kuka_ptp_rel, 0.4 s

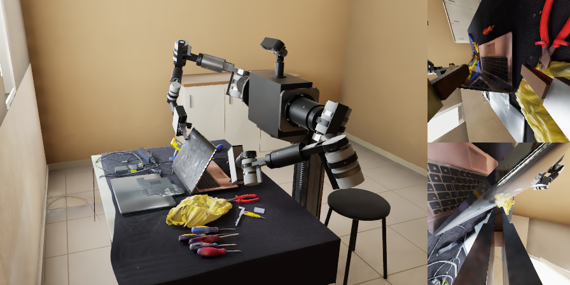R joints 16 60 -28 -103 -9 -22 9, 432 -139 177, -1 89 -46, 0 46 89, 0. L joints -21 30 45 -121 27 -34 -2, 352 253 144, -9 -81 -58, 8 57 -82, 74. Camera 947 1677 837, -32 -88 -34, -94 34 0

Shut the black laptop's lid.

R: PTP_REL {A1 1.14, A2 0.86, A3 -2.01, A4 -2.91, A5 -0.27, A6 3.24, A7 0.38}
